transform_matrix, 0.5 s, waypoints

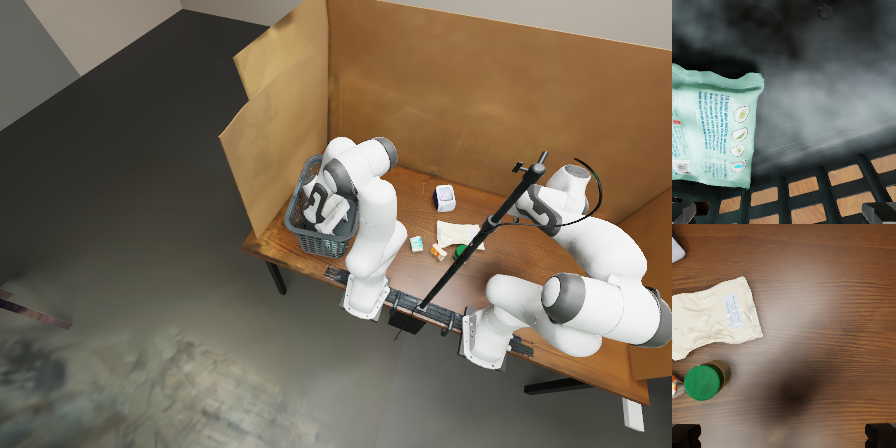R 331 -249 343, 0 -3 -100, 2 -100 3, 78. L 187 460 111, -9 -52 -85, 98 -21 3, 78. Camera -515 193 1300, 50 20 -84, 37 -93 0
right matrix: 1.000 0.021 -0.001 0.331 0.021 -0.999 -0.027 -0.249 -0.002 0.027 -1.000 0.343; gripper: 0.078
left matrix: 0.195 0.977 -0.085 0.187 0.828 -0.211 -0.520 0.460 -0.526 0.031 -0.850 0.111; gripper: 0.078

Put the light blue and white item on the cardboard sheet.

left matrix: 0.171 0.982 -0.079 0.188 0.823 -0.186 -0.537 0.456 -0.542 0.027 -0.840 0.068
